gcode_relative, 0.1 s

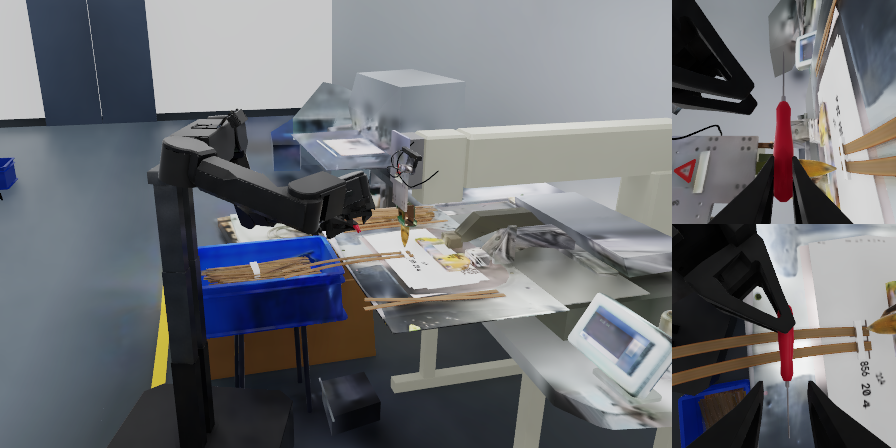R 449 43 145, 1 51 -86, 95 26 17, 34. L 435 102 109, 88 -47 3, 4 2 -100, 13. Camera 559 -1705 776, -9 93 -34, 99 10 0

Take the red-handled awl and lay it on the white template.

T1 G91 G1 X-0.2 Y-1.1 Z1.4 A0.0 B0.0 C0.0 S34.4
T2 G91 G1 X0.2 Y9.0 Z-1.9 A-4.3 B2.8 C2.8 S0.0
